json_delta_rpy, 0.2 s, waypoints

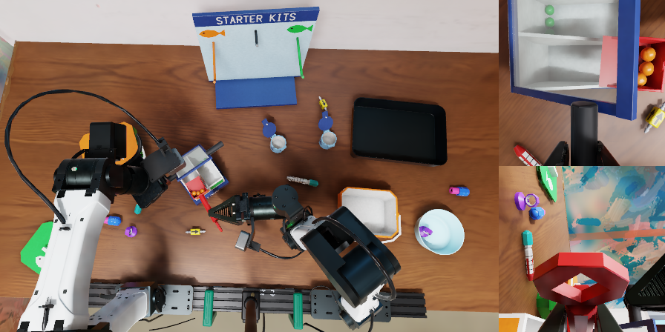R 216 98 123, -11 99 -7, 8 8 99, 13. L 279 213 175, 17 -31 -94, -79 -61 6, 13. Camera 145 6 874, 25 1 -97, 3 -100 0

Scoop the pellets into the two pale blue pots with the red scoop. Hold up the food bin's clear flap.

{"right": {"position": {"x": 14.1, "y": -15.2, "z": 5.4}, "rotation": {"roll": -0.5, "pitch": 0.2, "yaw": -8.4}, "grip": 0.00}, "left": {"position": {"x": 0.1, "y": 0.1, "z": 0.1}, "grip": 0.09}}
